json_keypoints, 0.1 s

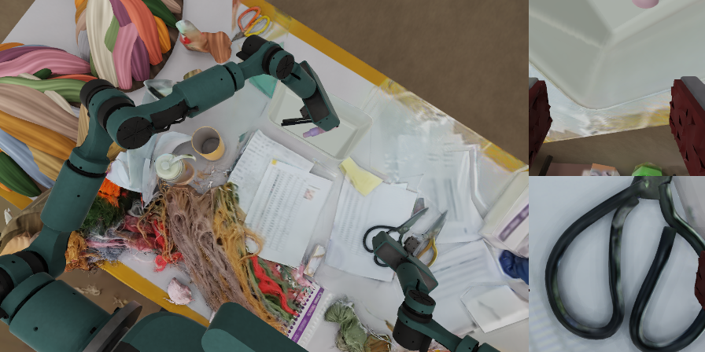R 446 -257 109, 36 -5 -93, -12 -99 0, 56. L 640 91 182, 25 -44 -86, 59 77 -23, 38. Camera 330 95 972, 9 6 -99, 54 -84 0
{"right": {"points": [402.3, -251.7, 220.8, 450.7, -219.5, 109.1, 441.4, -295.3, 109.3]}, "left": {"points": [610.3, 143.8, 286.1, 657.2, 113.6, 175.9, 622.6, 68.5, 189.0]}}

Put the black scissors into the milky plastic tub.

{"right": {"points": [407.1, -255.7, 152.7, 453.4, -223.7, 40.2, 444.6, -298.5, 40.5]}, "left": {"points": [612.3, 142.4, 288.4, 658.6, 111.9, 178.2, 624.7, 67.6, 191.1]}}
